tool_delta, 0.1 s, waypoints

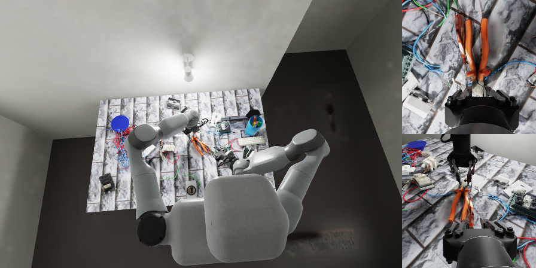R 60 1303 359, -47 71 53, 74 0 67, 29. L -79 1339 471, 0 100 0, -83 -1 -55, 28. Camera 1354, -1 94 34, 100 1 0

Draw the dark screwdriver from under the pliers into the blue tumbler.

R499500500500500500501 L500500499500501499482
